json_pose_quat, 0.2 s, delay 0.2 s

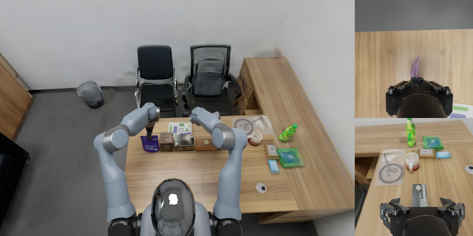R 573 -324 199, 5 -60 -80, -100 -2 -4, 103. L 565 177 146, -9 11 -99, 100 2 -9, 4. Camera -89 -14 1349, 57 0 -82, -1 -100 -1
{"right": {"position": [0.573, -0.324, 0.199], "rotation": [0.209, 0.673, -0.667, 0.241], "gripper": 0.103}, "left": {"position": [0.565, 0.177, 0.146], "rotation": [0.071, -0.700, -0.711, -0.007], "gripper": 0.004}}

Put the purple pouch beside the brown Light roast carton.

{"left": {"position": [0.567, 0.176, 0.146], "rotation": [0.068, -0.704, -0.707, -0.008], "gripper": 0.060}}
